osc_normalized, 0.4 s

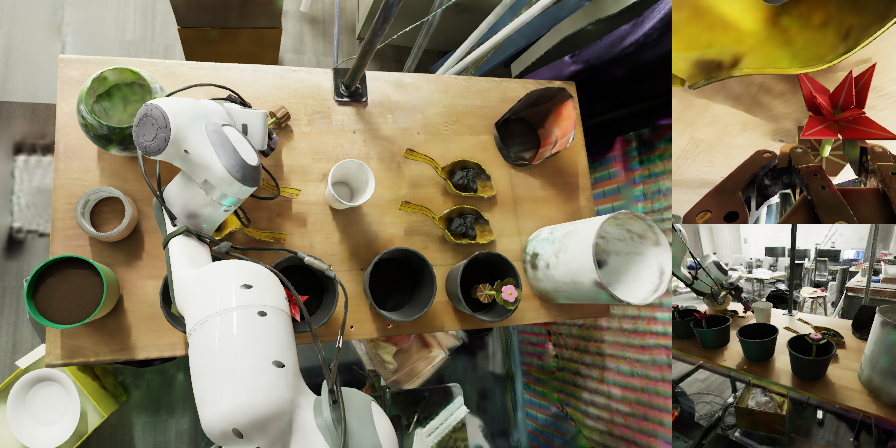R 786 179 23, 38 -47 -80, 78 63 0, 28. Camera 444 211 842, 16 -21 -97, -2 -98 21

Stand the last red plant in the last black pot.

[0.001, 0.000, 0.002, 0.000, 0.000, 0.000, 0.35]
